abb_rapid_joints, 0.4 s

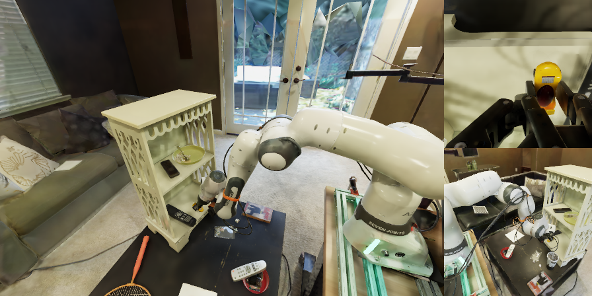R joints 5 78 -10 -83 -9 189 26, 724 -16 144, 46 -8 -89, 17 99 0, 27. Camera 255 544 967, 40 -76 -52, -89 -44 -4
MoveAbsJ [5.2,78.3,-9.7,-83.2,-9.5,189.3,25.6], vmax, fine, tool0;
g_MoveTo 26.5;

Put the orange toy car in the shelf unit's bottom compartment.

MoveAbsJ [1.9,86.2,-6.7,-67.9,-10.1,181.8,23.4], vmax, fine, tool0;
g_MoveTo 0.3;
